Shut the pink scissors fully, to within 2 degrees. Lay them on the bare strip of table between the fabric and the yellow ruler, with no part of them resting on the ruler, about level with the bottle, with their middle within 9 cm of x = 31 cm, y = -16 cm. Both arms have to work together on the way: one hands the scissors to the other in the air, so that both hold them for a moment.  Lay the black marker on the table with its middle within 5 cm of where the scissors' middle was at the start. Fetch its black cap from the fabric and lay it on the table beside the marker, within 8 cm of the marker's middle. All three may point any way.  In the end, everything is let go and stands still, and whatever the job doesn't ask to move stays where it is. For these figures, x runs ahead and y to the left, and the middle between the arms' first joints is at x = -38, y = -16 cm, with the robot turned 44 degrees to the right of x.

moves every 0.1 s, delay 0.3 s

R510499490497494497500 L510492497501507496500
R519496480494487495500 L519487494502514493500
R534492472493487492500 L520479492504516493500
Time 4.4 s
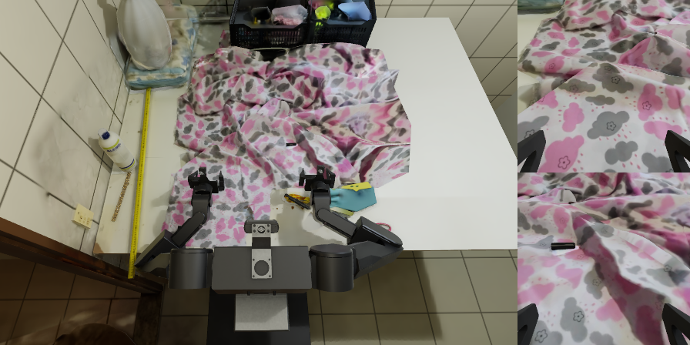C562 R565778405501534594600498500100e628762321 L451779401503537593600498498099e397782308

R533487473494487491500 L516480491503516493500
R524488473494485493500 L517481491504515493500
R526490473493486493500 L517482491504515493500
R529492473493487492500 L519483490503516493500
R528492475493487492500 L516483492503515493500
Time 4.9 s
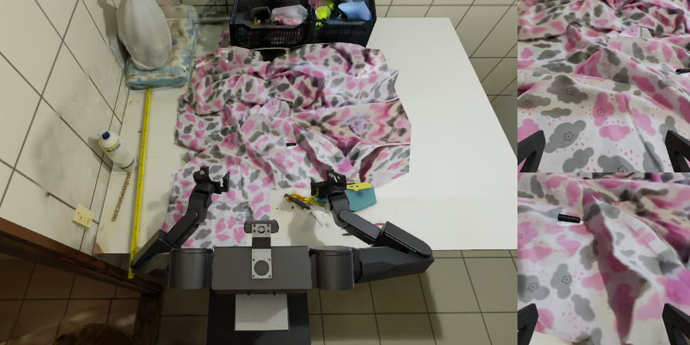C562 R575777394481547586596490527100e641740309 L464770399534528590594483469099e394780307

R530496474492487491500 L517482493503515493500
R533497477493487491500 L516482496503515494500
R538501478492489490500 L516482497503515493500
R539502479492490490500 L514485499503514494500
R537505477491489491500 L515486499503514494500
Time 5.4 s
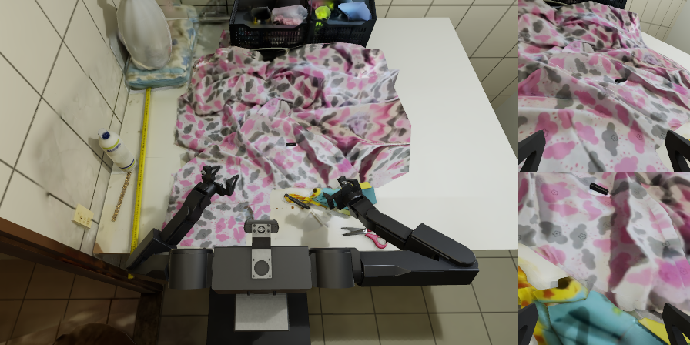C562 R585774380463560571581484556100e647707297 L477760392565515574575472440099e392777307

R537505477491489491500 L516485499503514493500
R539505478492489490500 L518486498502514492495
R538504478493489490500 L520486498501515492495
R538505478493489491500 L523487497501516492500
R537506477492488491500 L522487498502516493500
